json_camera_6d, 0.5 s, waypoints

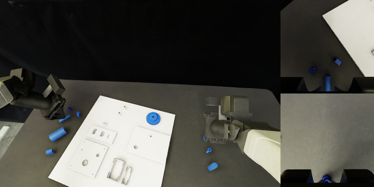R 264 172 550, 7 16 99, 99 6 -8, 13. L -344 94 616, 42 28 86, 63 59 -50, 26. Camera 569, -3 -63 -78
{"right": {"position": [0.264, 0.172, 0.550], "rotation": [0.075, -0.986, 0.150, 0.995, 0.063, -0.079], "gripper": 0.013}, "left": {"position": [-0.344, 0.094, 0.616], "rotation": [0.651, -0.756, -0.074, 0.631, 0.592, -0.501], "gripper": 0.026}}

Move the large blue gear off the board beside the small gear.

{"right": {"position": [0.263, 0.170, 0.548], "rotation": [0.082, -0.984, 0.158, 0.994, 0.069, -0.085], "gripper": 0.029}, "left": {"position": [-0.344, 0.094, 0.616], "rotation": [0.650, -0.756, -0.075, 0.631, 0.592, -0.501], "gripper": 0.026}}
